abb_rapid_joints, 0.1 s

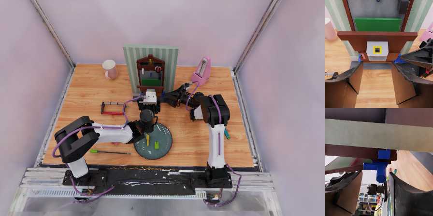R joints 8 137 60 85 -57 94, 431 -81 97, 41 91 6, 6 3 -100, 50. L joints -57 104 52 51 -56 -1, 361 3 189, 100 -1 -2, -1 -100 0, 54. Camera -120 -49 917, 50 -1 -86, 1 -100 2
T_ROB_R: MoveAbsJ [8.3,137.0,59.5,85.1,-56.8,94.1], vmax, fine, tool0;
T_ROB_R: g_MoveTo 50.0;
T_ROB_L: MoveAbsJ [-57.3,104.0,52.3,51.0,-56.4,-0.6], vmax, fine, tool0;
T_ROB_L: g_MoveTo 54.0;

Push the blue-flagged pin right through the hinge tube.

T_ROB_R: MoveAbsJ [8.0,137.1,59.6,81.5,-54.2,92.9], vmax, fine, tool0;
T_ROB_R: g_MoveTo 51.0;
T_ROB_L: g_MoveTo 54.1;
